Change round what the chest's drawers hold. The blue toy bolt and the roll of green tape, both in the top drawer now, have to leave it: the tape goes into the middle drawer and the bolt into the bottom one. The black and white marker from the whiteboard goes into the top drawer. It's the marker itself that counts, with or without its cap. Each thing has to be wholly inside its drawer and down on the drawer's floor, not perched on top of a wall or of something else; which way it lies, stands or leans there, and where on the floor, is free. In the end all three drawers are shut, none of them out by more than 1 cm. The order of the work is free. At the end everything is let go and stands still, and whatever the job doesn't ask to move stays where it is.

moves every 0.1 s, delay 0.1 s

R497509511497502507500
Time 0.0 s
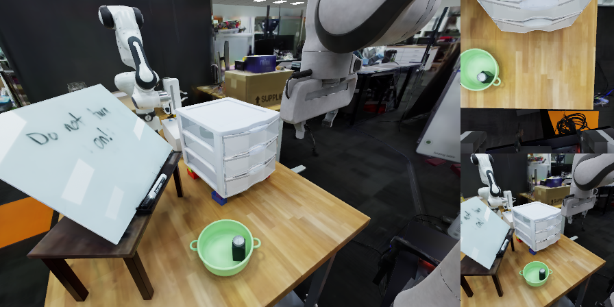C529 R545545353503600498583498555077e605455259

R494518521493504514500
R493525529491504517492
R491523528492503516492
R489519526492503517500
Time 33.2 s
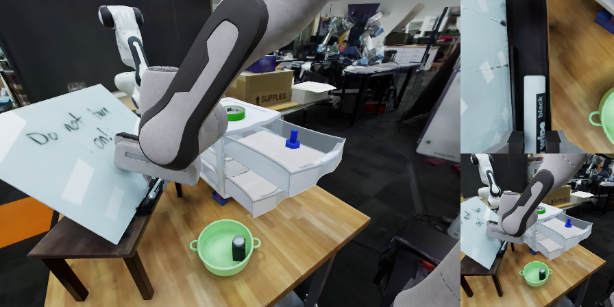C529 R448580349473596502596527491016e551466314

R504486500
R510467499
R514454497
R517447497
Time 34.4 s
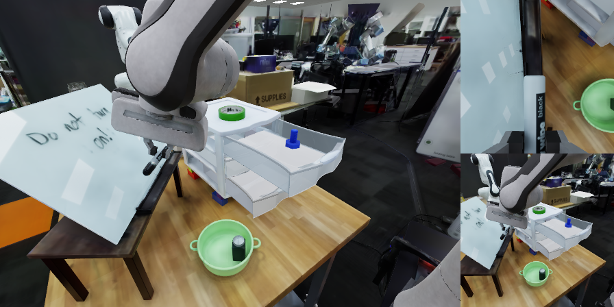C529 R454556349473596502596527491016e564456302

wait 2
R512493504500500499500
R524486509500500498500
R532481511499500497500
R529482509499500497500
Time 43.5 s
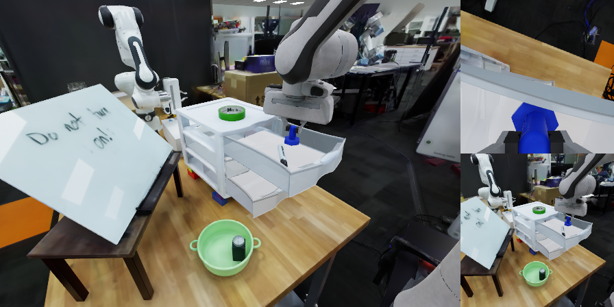C529 R545560392500600500580500441021e583451296

R504456495
R504455495
R502473497
R500492499
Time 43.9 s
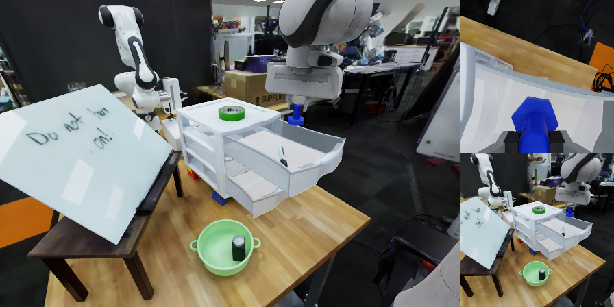C529 R546543390500600500580500440021e586450286

R499505501
R499502501
hold
hold
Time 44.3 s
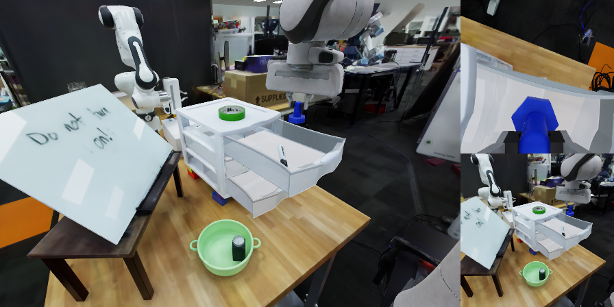C529 R546543390500600500580500440021e587450285

hold
R514501499500492500490
R529503498500485500490
R539504497500483500490
R537504497501482500490
R534505497501481500490
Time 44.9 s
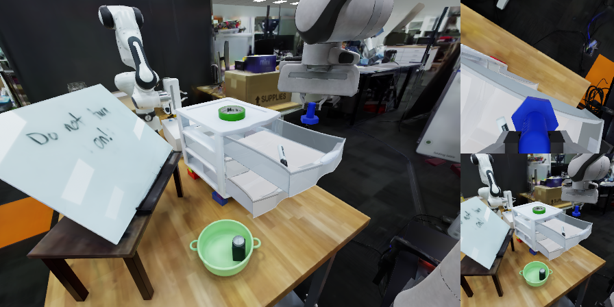C529 R556543389500600499590500455021e589450282

R536505498500481500490
R536505497500482500490
R534505497500482500490
R533508491500482500490
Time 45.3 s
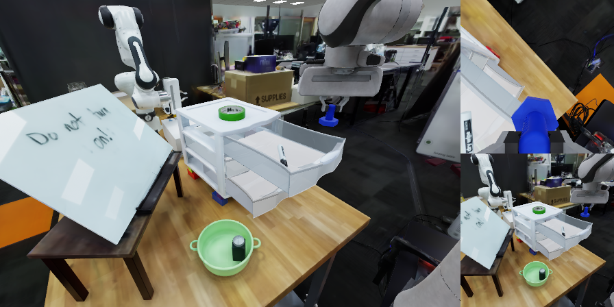C529 R572545388500600499599500486021e592450278

R532511488501482500490
R528514483501483500490
R524517480501484500490
R521519478500484500490
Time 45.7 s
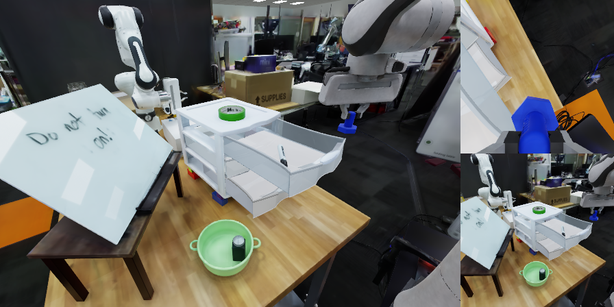C529 R584550382500600500599500512021e596451273

R520519478500485500490
R519519477501485500490
R519519477501485500490
R514525479501485500490
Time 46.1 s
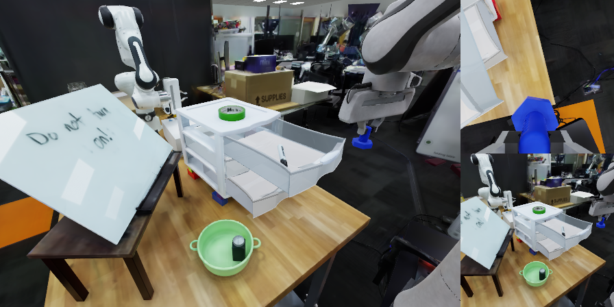C529 R592558373500600500594500534021e598452268

R510529483500484500490
R500533491501485500490
R494534496500487500490
R489528505500490499490
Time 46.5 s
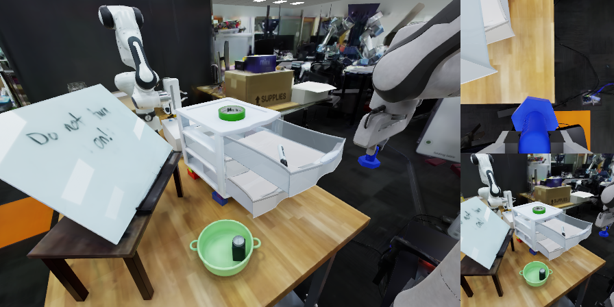C529 R594570366500600500584500555021e600452269

R488521509500493499490
R487509516501496500490
R485502518
R484499522
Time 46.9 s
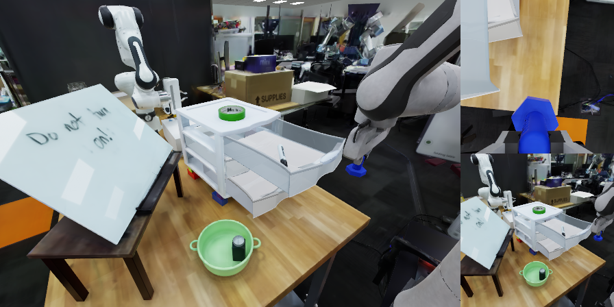C529 R589577370500600500578500562021e597450281

R483500523
R480501526
R478501528
R477501529
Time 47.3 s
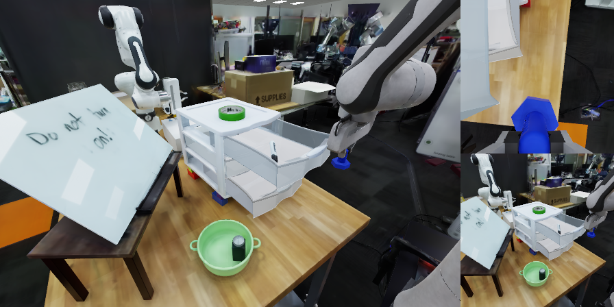C529 R582576380500600500578500562021e594450291

R477501529
R477501529
R477501529
R477501528
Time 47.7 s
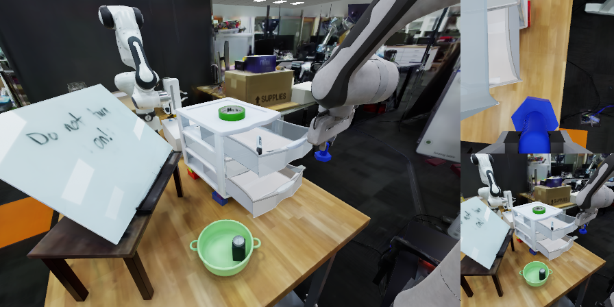C529 R572577392500600501578500562021e588452302

R477501528
R477501528
R477501529
R479501526
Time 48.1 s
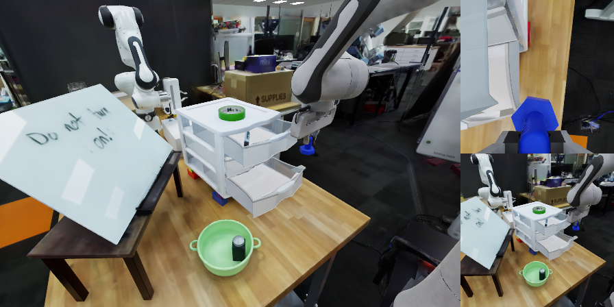C529 R564577402500600501578500562021e582454310

R482501522
R486501517
R492501510
R493501508
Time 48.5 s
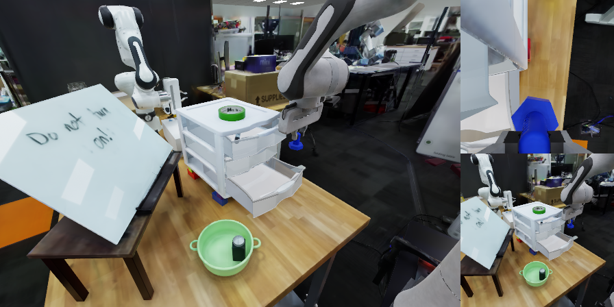C529 R557577411500600500578500562021e577457317

R493500508
R492500510
R493501509
R495501507
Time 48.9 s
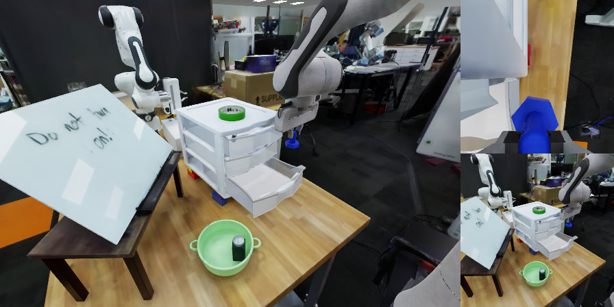C529 R554577414500600500578500562021e576459319

R495501506
R495501506
R494501506
R496501504
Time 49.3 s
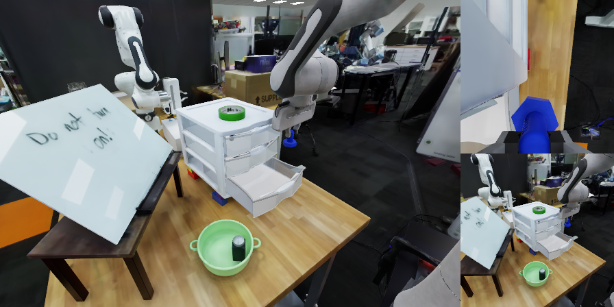C529 R553577417500600500578500562021e575459321

R498501502
hold
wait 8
R501500486
R502500472
